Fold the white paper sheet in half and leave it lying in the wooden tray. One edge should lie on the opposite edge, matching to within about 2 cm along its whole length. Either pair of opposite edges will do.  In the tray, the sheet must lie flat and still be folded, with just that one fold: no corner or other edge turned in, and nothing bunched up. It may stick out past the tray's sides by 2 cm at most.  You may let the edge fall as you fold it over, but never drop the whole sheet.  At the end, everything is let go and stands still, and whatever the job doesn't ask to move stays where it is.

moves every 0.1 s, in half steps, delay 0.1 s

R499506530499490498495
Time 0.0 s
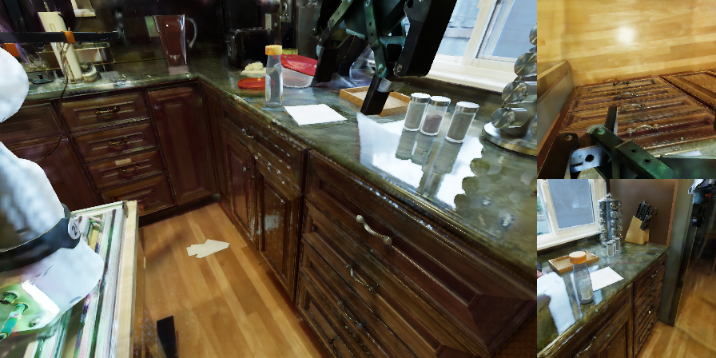C533 R521527326485598509461486591087e413440323

R498512559501482497495
R498520583501474497500
R498524597502470495495
R499526598502468495495
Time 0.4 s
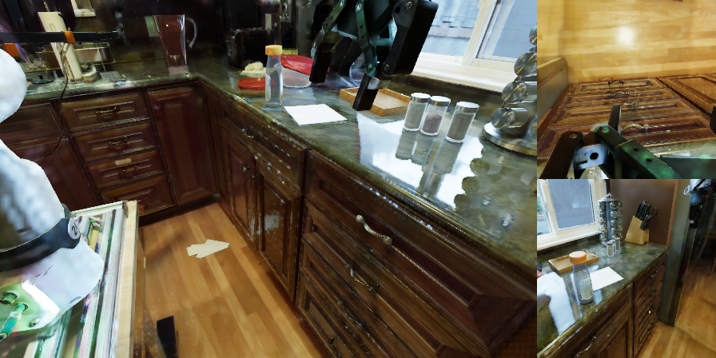C533 R521528333485599508454486588082e413440323

R498524597504468494500
R499524594504468494500
R499524594504468494500
R500524596504468494500
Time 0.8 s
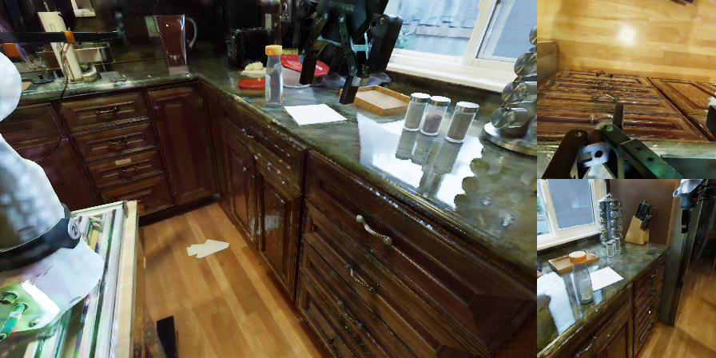C533 R520532350486599505439488578077e414440325

R500524596505468496491
R501524598505468496491
R501524598505470496493
R503524597505470496495
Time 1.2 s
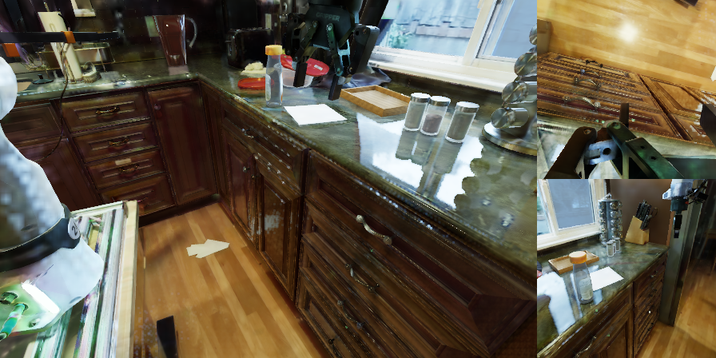C533 R519535362487599503429489569068e416440328

R503524597505468496495
R504522598505468496495
R506520599505468496495
R509518600505468496495
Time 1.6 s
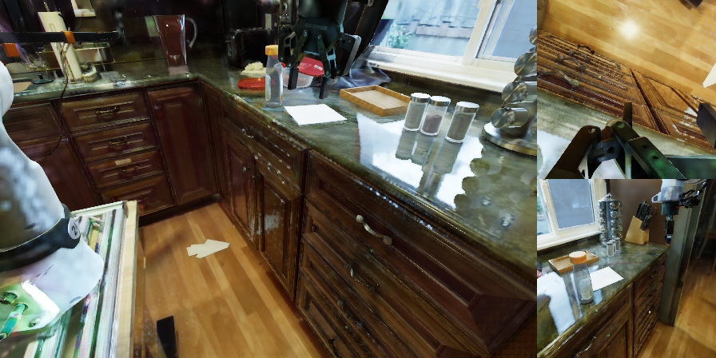C533 R518539376489599502419490557063e419440331

R512518601503468496495
R512518601503468496495
R513518603503468496500
R513518603503468496500
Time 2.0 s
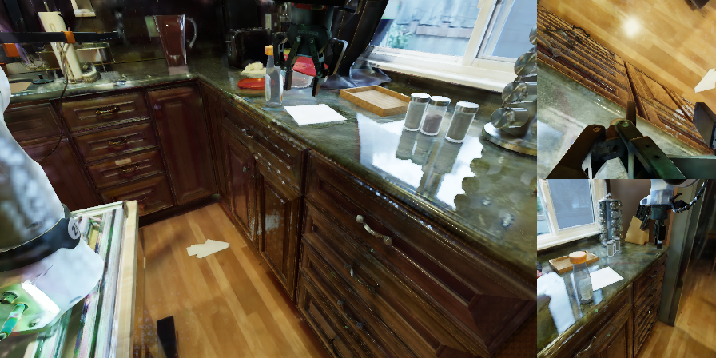C533 R517542392491600501410492542053e423442336

R514518602503468496496
R514520602503468496500
R514520602502468495500
R514520602502468495495
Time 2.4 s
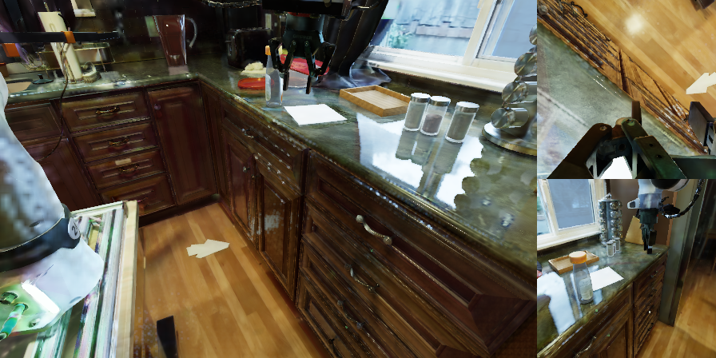C533 R517545405492600501405492530049e427443340

R516520601502466495495
R518520600500466496500
R520520599499466494495
R521520601499466494495
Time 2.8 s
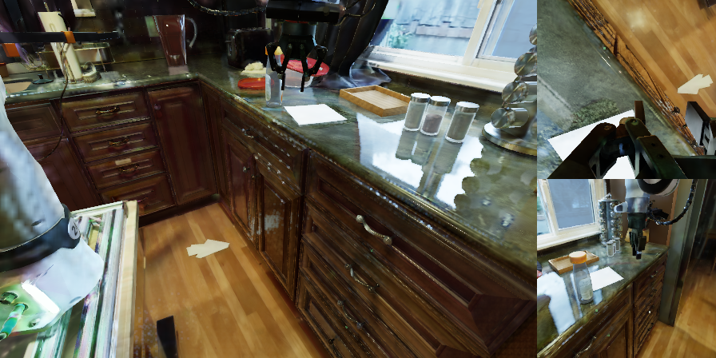C533 R516548421494600501401493513043e432446347

R521522601498466492500
R520528599498466492500
R519532598498468492500
R521536592499470494500
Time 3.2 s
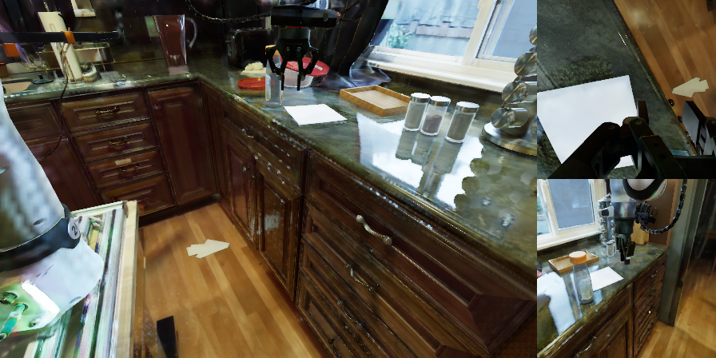C533 R516551434496600501400496499039e436450353

R521528570499476494500
R522530554500480496500
R523530542500484496500
R520530537500484496500
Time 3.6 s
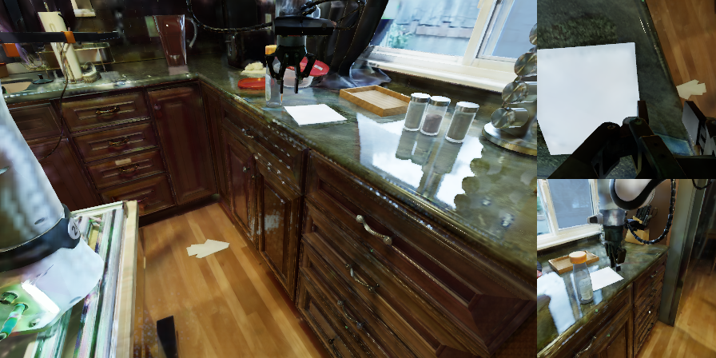C533 R516557444497600501401497488039e441454359

R518528533499486494500
R517526530497488495500
R515520526498490496500
R514516524500490496500
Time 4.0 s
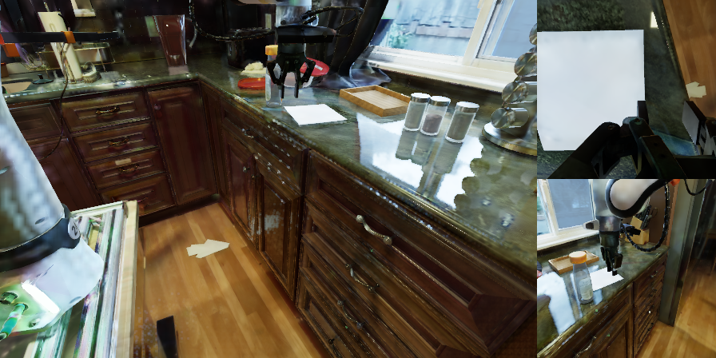C533 R516561447497600500401497484039e443457362

R515514522500490496500
R514514520500490496500
R512514521500492496500
R513510518500494496500
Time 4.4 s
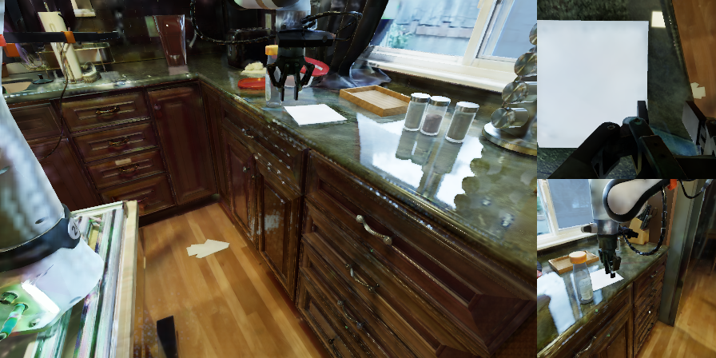C533 R516563449497600501402498481039e444458363

R513506514498494496500
R514504511498494496500
R513500509498494496500
R512500507498496496500
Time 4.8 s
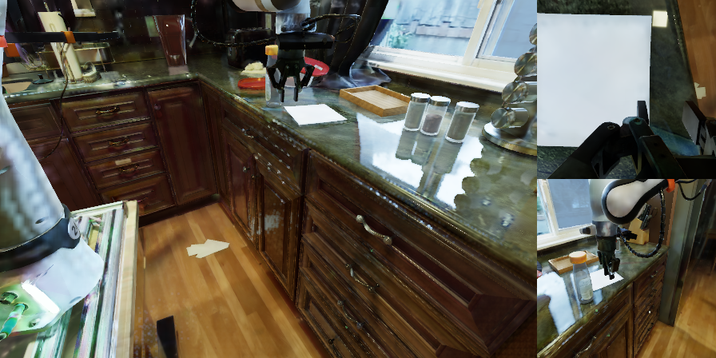C533 R517564450498600501402498480039e444459364

R512500505
R509500505
R506502504
hold
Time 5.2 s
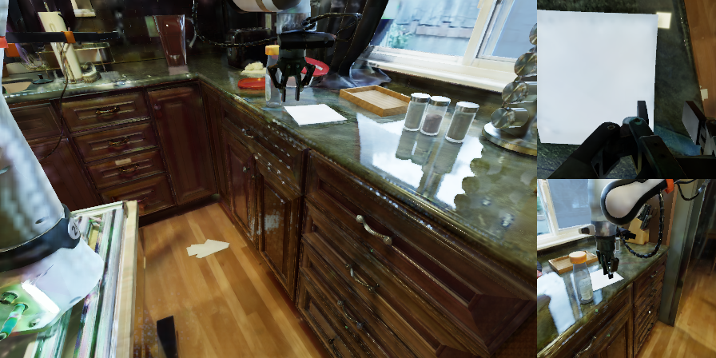C533 R518564451499600500402499479039e445459364

hold
hold
hold
R498498496
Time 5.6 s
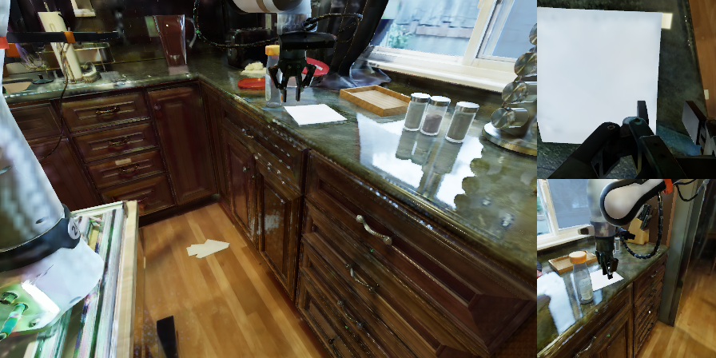C533 R518564451499600500402499479039e445460365

R498498496
R498498496
R498498496
R498498496
R498498496
R498498496
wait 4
R498516496500498500500
R497532495
R496544493500496500500
R496552493
R500550496
R502544499
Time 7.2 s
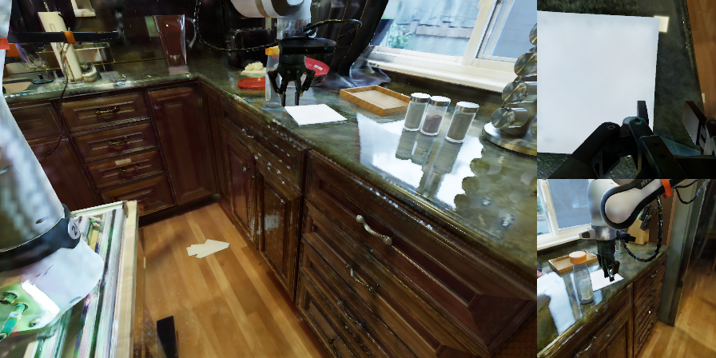C533 R517569450498600498403497477039e446461365

R503538501505498496500
R503534501505498496500
R500532500
R500532500
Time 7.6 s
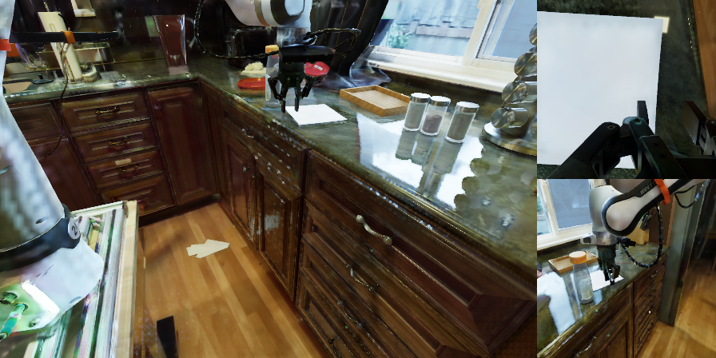C533 R517572450498600499403498477039e447461366

R500530500
R502524499503498496461
R503518501503498496461
R504514503504500498463
